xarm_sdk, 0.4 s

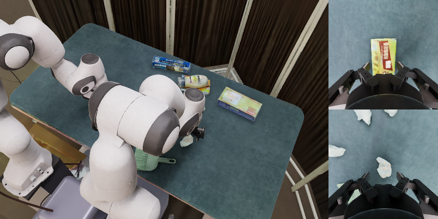R 417 -291 67, 0 0 -100, 22 -97 0, 85. L 406 163 23, 1 0 -100, -18 98 0, 85. Camera -131 -466 1179, 47 25 -84, 48 -88 1
right.set_servo_cartesian([417.4, -291.3, 66.8, -179.7, 0.0, 12.9])
right.set_gripper_position(848)
left.set_servo_cartesian([406.0, 163.0, 23.4, -180.0, 0.5, -169.3])
left.set_gripper_position(846)

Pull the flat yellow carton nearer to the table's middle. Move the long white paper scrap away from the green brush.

right.set_servo_cartesian([421.1, -294.0, 19.5, -180.2, -0.1, 13.5])
right.set_gripper_position(847)
left.set_servo_cartesian([404.8, 171.1, 57.4, -180.1, 0.3, -169.1])
left.set_gripper_position(847)
